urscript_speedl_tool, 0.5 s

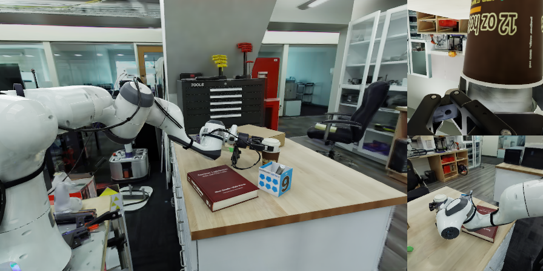R 314 315 876, 95 13 -28, 28 1 96, 77. Camera 439, -1 28 96, 100 2 0

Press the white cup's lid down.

speedl(in_tool([0.000, 0.000, 0.000, 0.00, 0.00, 0.00]), a=5)
rq_move(28)
